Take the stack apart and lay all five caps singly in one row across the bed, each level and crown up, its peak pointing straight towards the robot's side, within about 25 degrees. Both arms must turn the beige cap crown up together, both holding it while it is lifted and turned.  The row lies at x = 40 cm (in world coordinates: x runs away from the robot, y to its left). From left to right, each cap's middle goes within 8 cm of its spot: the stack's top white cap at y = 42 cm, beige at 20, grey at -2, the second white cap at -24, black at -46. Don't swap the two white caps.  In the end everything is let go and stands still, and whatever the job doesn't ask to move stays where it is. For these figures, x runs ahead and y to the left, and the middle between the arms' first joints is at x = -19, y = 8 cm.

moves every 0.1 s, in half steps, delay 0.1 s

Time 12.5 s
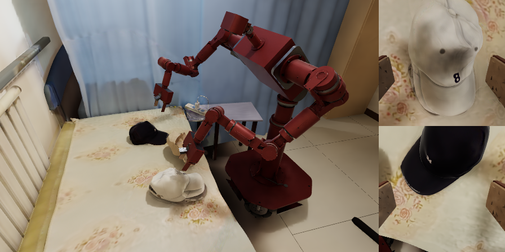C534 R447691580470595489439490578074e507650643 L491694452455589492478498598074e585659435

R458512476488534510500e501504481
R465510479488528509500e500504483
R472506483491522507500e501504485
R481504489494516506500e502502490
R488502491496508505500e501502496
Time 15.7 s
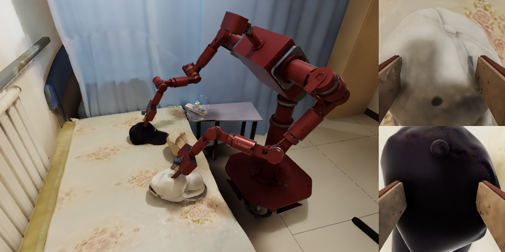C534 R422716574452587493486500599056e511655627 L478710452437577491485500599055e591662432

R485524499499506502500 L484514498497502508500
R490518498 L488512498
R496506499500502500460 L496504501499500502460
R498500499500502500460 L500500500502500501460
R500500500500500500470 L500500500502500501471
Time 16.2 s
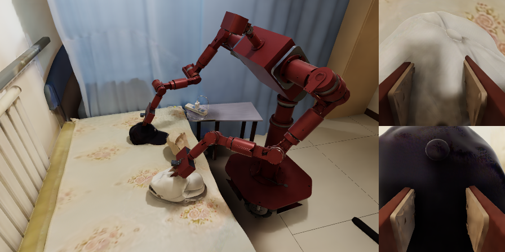C534 R420720573451587494490500599029e511655624 L475713450434574490486501599027e591662432

R500500500498500499475 L500500500500500500475
R500500500500500500475 L500500500500500500475
R500500500500500500475 L499500502500500500475
R497492508500498500490 L505498508
R495482515500494500490 L512496515500502500490
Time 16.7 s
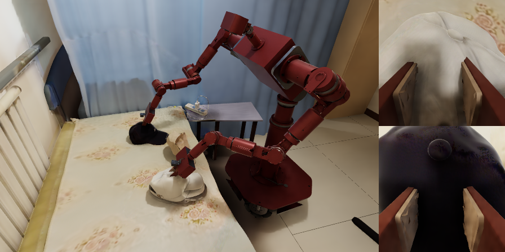C534 R420719573451587494489501599027e511655624 L475713450433574490486501599026e591662432

R494480517 L515496518500504500490
R495484515500496500490 L512496515
R494490517 L512498515500502500490
R491492524500496500490 L513500516500504500490
R490492526500494500490 L515502518
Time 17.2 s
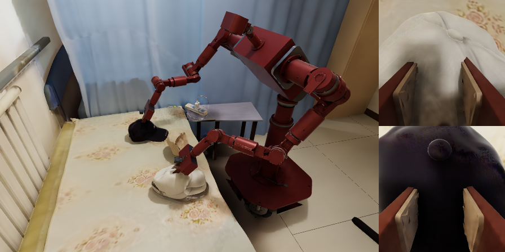C534 R418715577451587492485501599027e509654629 L479712455433574492489500599026e594664433

R492492523 L513502516
R492496523500496500490 L512500515500504500490
R491498524500494500490 L513500517
R490498526498496499490 L515502518
R492496523500496500490 L513502516500504500490
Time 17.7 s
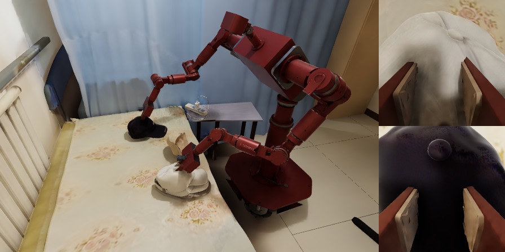C534 R416714584451587489480501598027e508653635 L482712459433574494491501600026e596665434

R492498523500496500490 L513500516
R489500524500494500490 L513500517
R490500526 L513502517500504500490
R491498524500496500490 L513500516
R491500524500494500490 L508488507
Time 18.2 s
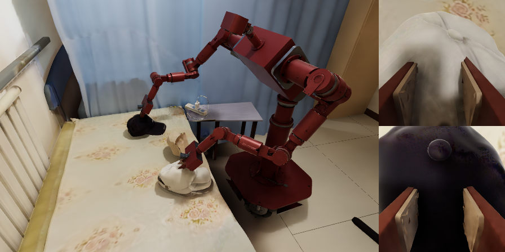C534 R413713590452587487476501597027e508651640 L486712464433574496494500600026e598666434

R490502526 L501476503
R490502526498496499490 L499472502
R492502523 L500476500
R492502523500496500490 L498476499
R491504524500494500490 L498472499
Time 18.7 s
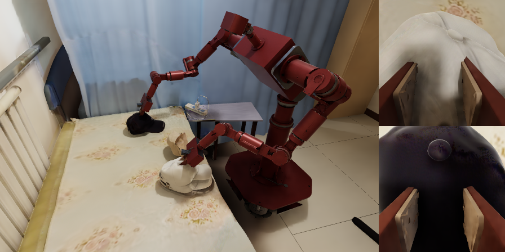C534 R411714596453587485472501596027e507650644 L487707465433574496495500600026e598666434

R490504526500496500490 L500472500
R492504523500496500490 L500476500
R490506522500496500490 L500476500
R489508524500496500490 L500472500
R491508524499496502490 L497472501
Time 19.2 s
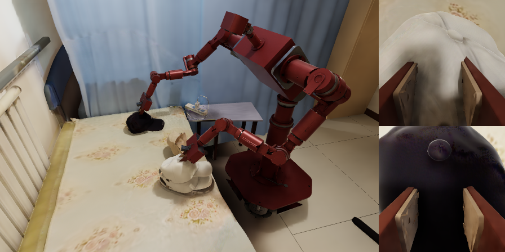C534 R409716603454587483467501594027e507648647 L487700464433574496494501600026e596665434

R492506521499496502490 L497476501
R493514519500496500490 L500474500
R494518517498496499490 L500472500
R495520515498494499490 L500472500
R495516513 L500474500
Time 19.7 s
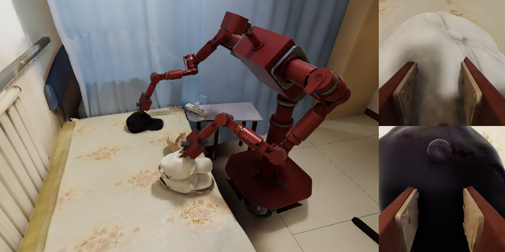C534 R407720608454587480463502593027e507648648 L487693464433574496494501600026e594664433

R498506506500498500535 L497480490
R499502502502498501535 L496484482
R499500502500500500520 L497484478
L497484478
L498492489
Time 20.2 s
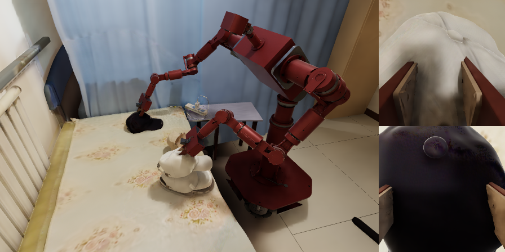C534 R406721610454586480462501592061e506647648 L486688462433574496495500600026e592663432

R502490501500500500514 L498490487
R504480501500500500514 L497486480498498499490
R504476501 L496484477
R505476504 L497484478
R505476504 L497484478
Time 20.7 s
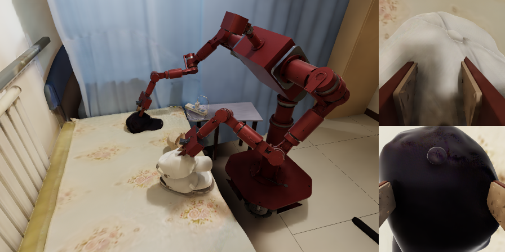C534 R406717610454586480462501592074e507647651 L486684457433574495494501600026e591661429

R505476504 L497484478
R506476502 L497484478500498500490
R505476504 L497484478
R503488503 L498490487
L499498496
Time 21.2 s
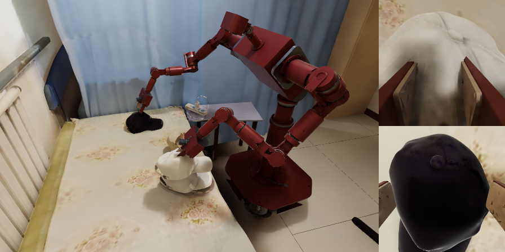C534 R408710611454586480461501592074e507646654 L485680451433574495493501600026e590660426

hold
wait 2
L495502492e502502501
L483506470501498503490e505504504
L471514440e509508505
L463524414501496503490e509510510
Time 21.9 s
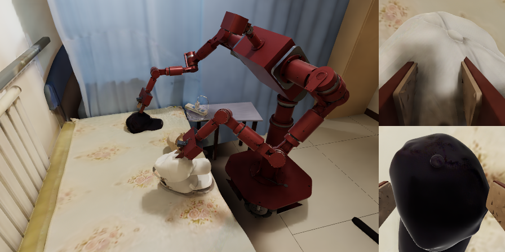C534 R408710611454586480461501592074e507646654 L482680445432574495492500600026e591660426

L466540394501494503490e513512511
L476558385499494502490e514514514
L489574385e515514516
L502584394501496498490e513514517
L514588409501494498490e513512517
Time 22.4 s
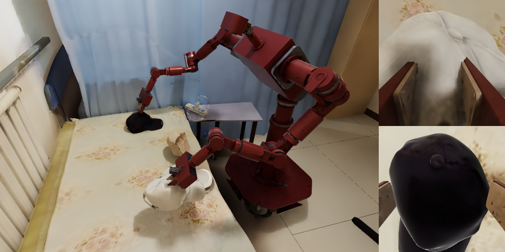C534 R408710611454586480461501592074e507646654 L476695416432573491489501599025e594664429

L519582430e512512515
L520570450501498498490e509508512
L517542472e504504508
L505516491e501502503
hold
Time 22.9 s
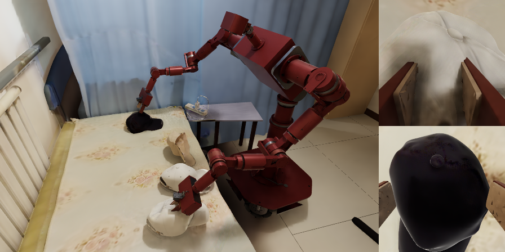C534 R408710611454586480461501592074e507646654 L480712401433574490486501599025e597666432

hold
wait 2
R506500489e501500498
R527502461500496494500e500502494
R556504427500492489500e500504487
R583502400499490485500e502508484
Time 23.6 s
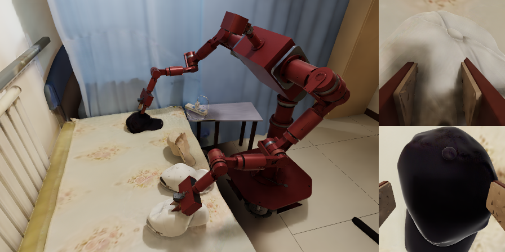C534 R412711606457588479460502592074e507646654 L480712401433574490486501599025e597666432

R608502386502488482500e500508477
R629498381504488482500e501508475
R646494385506486483500e501508475
R658490400509488482500e500508472
R662486418510488484500e500508470
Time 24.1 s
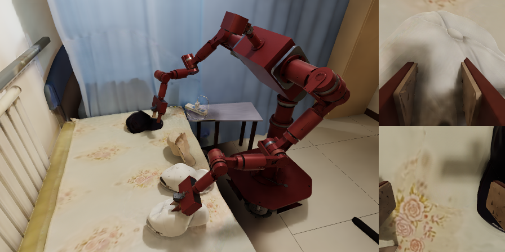C534 R446710576475595479452507588074e508648648 L480712401433574490486501599025e597666432

R654482439512490490500e501506475
R643480458513492494500e499504474
R622478476510492497500e499504480
R598482489507494498500e499502485
R570486496506496500500e498502487
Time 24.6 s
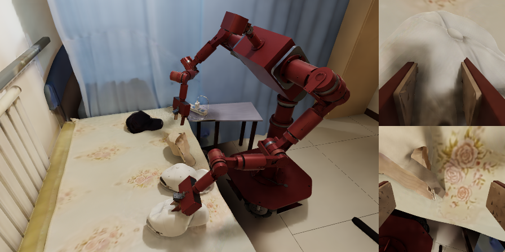C534 R485705563485598487447503585074e508649642 L480712401433574490486501599025e597666432

R539490499e500502489
R513496498e499500496
hold
hold
hold
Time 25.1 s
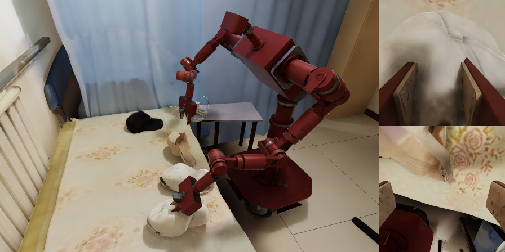C534 R492704563485598489445501584074e508650640 L480712401433574490486501599025e597666432

hold
R496512499500500500470 L500510500501498498490
R495522496499500502470 L502522501
R495526496499500502491 L502526501
R495526496 L500526500
R495524496499500502500 L499514502502500501536
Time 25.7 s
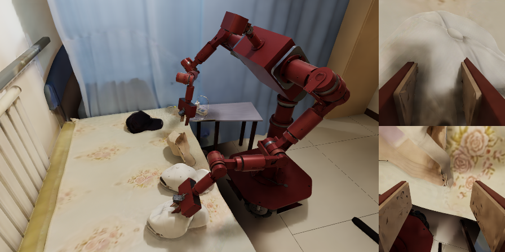C534 R491708562483598488446501584047e509651640 L480716401434574490485501599025e597666432

R495526496 L500502500502500501536
R495528496499500502500 L500500500500500500521
R495524496
R495526496499500502500 L504490499500500500514e506500489
R495526496497500503500 L506478500500500500514e509500486
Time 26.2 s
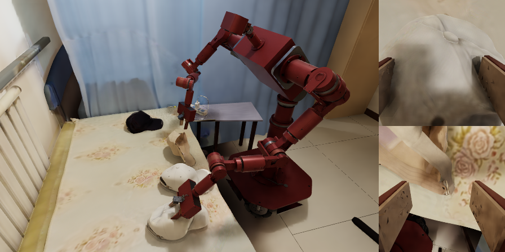C534 R489715561482598488446500584046e511653640 L480717401433574490485500599066e597666432

R495528496e503502503 L509474499
R495526496e500500500 L509478499
R495524496499500502500 L508478501
R495524496 L508476503
R495528496499500502500 L508476503
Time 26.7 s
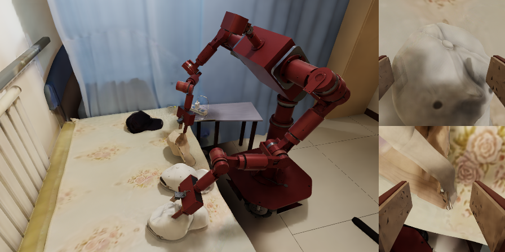C534 R488721559480597486446501584046e513654641 L482711402433574490485500599074e598667431

R495526496 L508478501
R495524496499500502500 L504490499
R495526496
R495528496499500502500
R495524496
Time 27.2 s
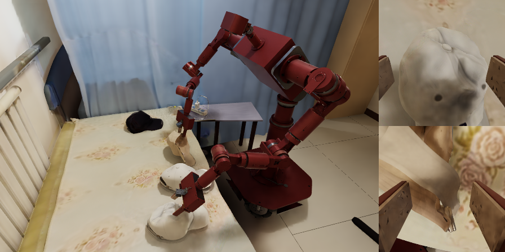C534 R486729558478596485446501584046e515656640 L483707402433574490485500599074e599667431

R499512497499500502460
R500502500499500502460
R500502500500500500481
R500502500500500500493
R500500500500498500494
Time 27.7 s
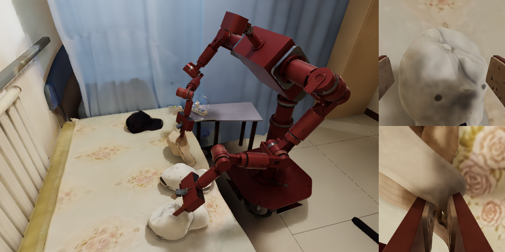C534 R485731558477596485447500585007e516657639 L483707402433574490485500599074e599667431

R500500500500498500495
hold
R497500509500486500495
R491500518500472500495
R492500516500482500495
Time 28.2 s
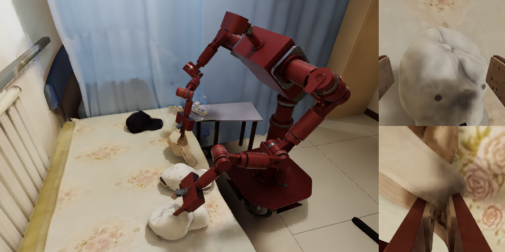C534 R485730557478596482440501580006e515656641 L483707402433574490485500599074e599667431

R493500514500484500495
R492502516500476500495
R492502516502478501496
R495500515502480501496
R495500515500480500495
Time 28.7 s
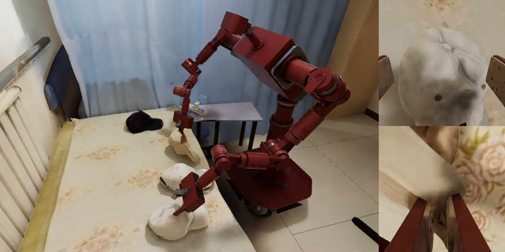C534 R484730561482596478427502568006e512652647 L483707402433574490485500599074e599667431

R493500514500482500495
R493500512502484501496
R496502511502484501496
R497502509500486500495
R497500509500488500495
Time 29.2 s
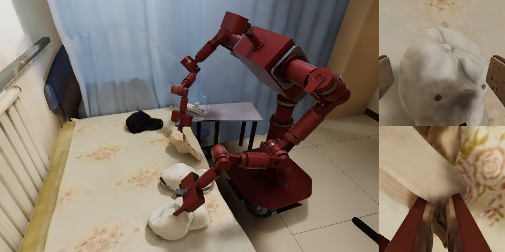C534 R482730564485596475418502557006e510649650 L483707402433574490485500599074e599667431

R495500509502488501495
R495500507502488501495
R497500508500488500495
R497502508500490500495
R498502506502492501495
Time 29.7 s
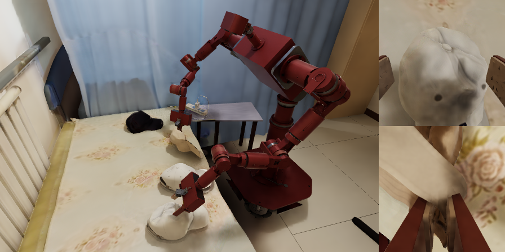C534 R482730565488596474413502549006e509647652 L483707402433574490485500599074e599667431

R498500506501492503495
R497500508501492503495
R498500506500492500495
R498502506500490500495
R498502506502490501495
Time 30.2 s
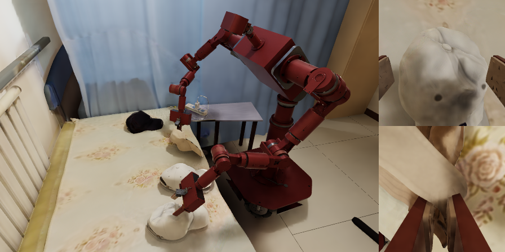C534 R481730566489596473410502545006e509646653 L483707402433574490485500599074e599667431

R496500505502492501495
R496500505500492500495
R497500508500492500495
R497500508501492503495
R498502506501492503495
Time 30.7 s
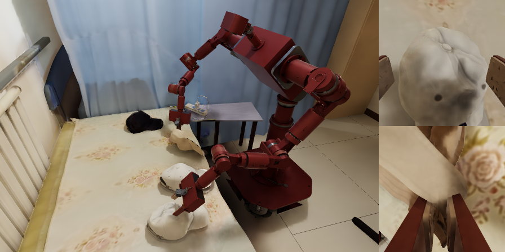C534 R481730567490596473408502540006e508645654 L483707402433574490485500599074e599667431

R499502504500494500495
hold
hold
hold
hold
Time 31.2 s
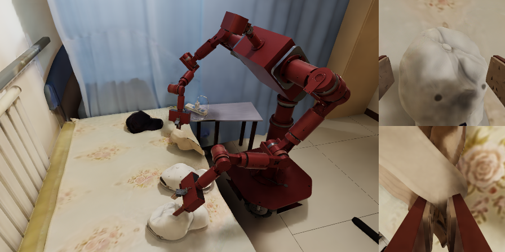C534 R480730568491596472407502538006e508645655 L483707402433574490485500599074e599667431

R495500496502492501495
R494500494502488501495
R493500491500488500495
R494500494500488500495
R496500494500490500495
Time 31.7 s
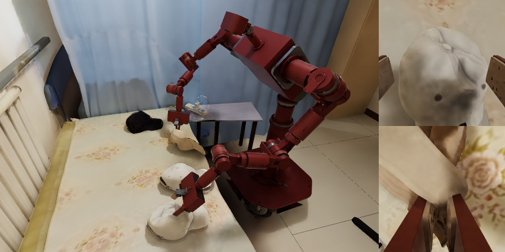C534 R479730567492596472405501530007e507645653 L483707402433574490485500599074e599667431

R496500494500492500495
R496500494500494500495
R498500495500494500495
R497500497500492500495
R497500497500494500495
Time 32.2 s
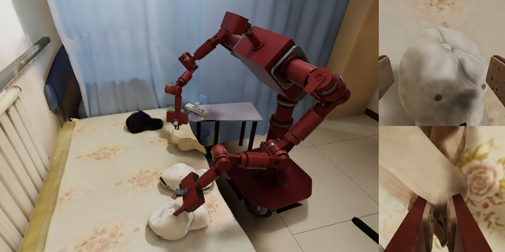C534 R478730565494596472403501524007e506644651 L483707402433574490485500599074e599667431

R498500495500494500495
R497500497
R497500497500496500495
R497500497500494500495
R497500497500494500495
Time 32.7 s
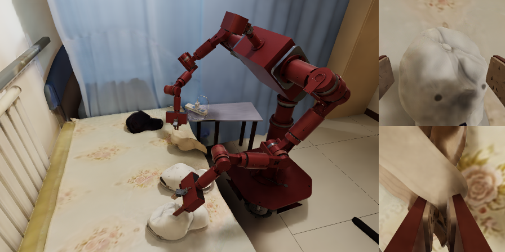C534 R477730564496596471402501519006e505644650 L483707402433574490485500599074e599667431

R497500497500494500495
R497500497
R497500497500494500495
R497500497500494500495
R497500497500496500495
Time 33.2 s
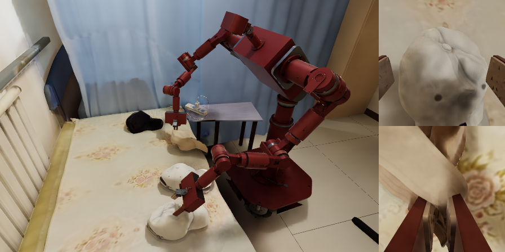C534 R476730563497596471401501514006e505644649 L483707402433574490485500599074e599667431

hold
hold
hold
hold
L496498505500502500500e498500499
L488492521501506504500e501500498
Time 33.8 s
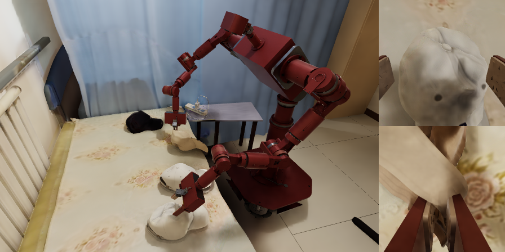C534 R476730563498596471401501513006e505644648 L483707402433574490486500599074e599667431

L476488542500514511500e506500496
L467484562501520515500e508500495
L463480584502524518500e508502495
L461478607503528522500e513502494
L467478624506530525500e515502493
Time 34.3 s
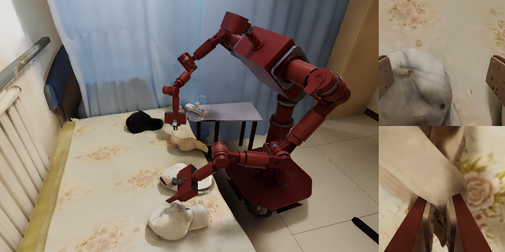C534 R476730563498596471401501513006e505644648 L475703419424565503503498600074e601667430

L478478641507534526500e517502494
L491480652512534526500e517502494
L507482662516532525500e518502492
L524486668519530524500e520502492
L539490661522528521500e519502494
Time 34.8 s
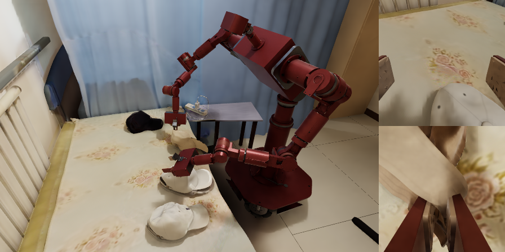C534 R476730563498596471401501513006e505644648 L472697460416542534534492594074e605668428

L554496656525524520500e520502497
L569504644527518514500e523504496
L579512627527514508500e522504497
L584520607528508506500e522504497
L588530592527504501500e522504499
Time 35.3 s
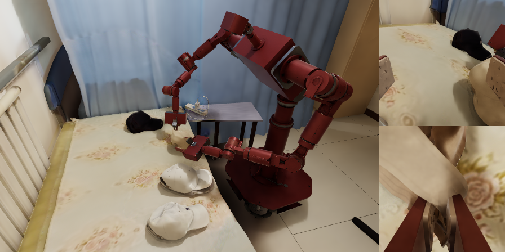C534 R476730563498596471401501513006e505644648 L489697499420518557553478582074e611669427

L589540571524498494500e522504497
L590546556517494494500e523504500
L590554539517492487500e523504500
L586556527513492488500e522504499
L579556516509490488500e519504501
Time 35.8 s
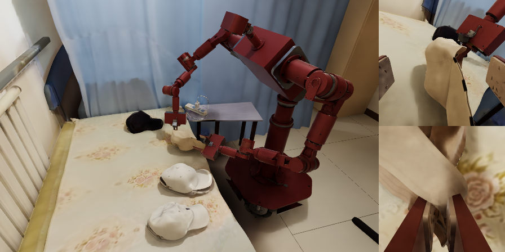C534 R476730563498596471401501513006e505644648 L513709515418512557548460578074e617670426

L575556510505490487500e516504502
L563548502502490488500e515502501
L552540498500492489500e513502500
L539530497499494491500e511502500
L522518497499496496500e506502502
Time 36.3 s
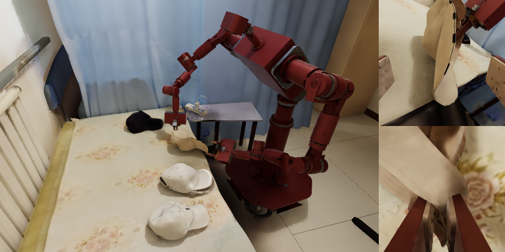C534 R476730563498596471401501513006e505644648 L530722516416519550537453580074e621670427

L507506498e502500501
hold
hold
hold
hold
L495508507500500500470
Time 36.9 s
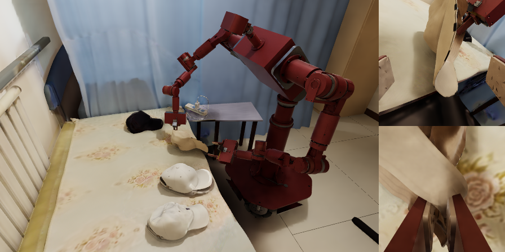C534 R476730563498596471401501513006e505644648 L532723516415520549535452581074e621670427

L488516515500500500470
L486518516500498500491
L490510511
L487508512
L484512515
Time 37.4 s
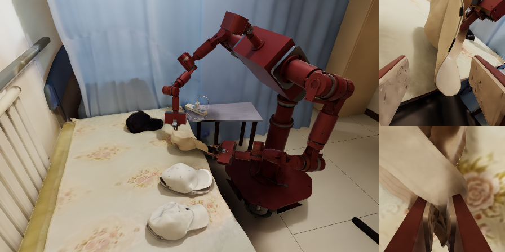C534 R476730563498596471401501513006e505644648 L530727519415521548533452581046e619671432

L481512517
L487508512
L485506512
L480508514
L477508515
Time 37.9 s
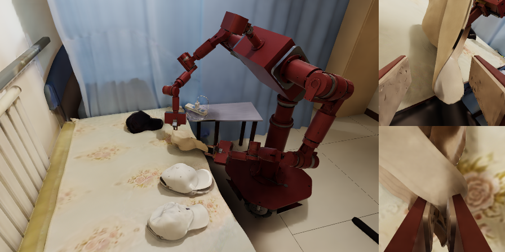C534 R476730563498596471401501513006e505644648 L526730522415521548533452581046e615671438

L485506512
L485504512500498500500
L481504512
L481504512
L483504511
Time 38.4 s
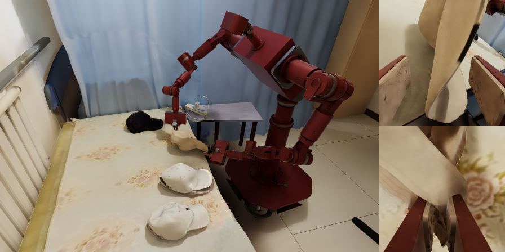C534 R476730563498596471401501513006e505644648 L521732526414521547533452581045e611671443

L489502507
L495500502500498500460
L500500500500498500460
L500500500500500500481
L500500500502500501493
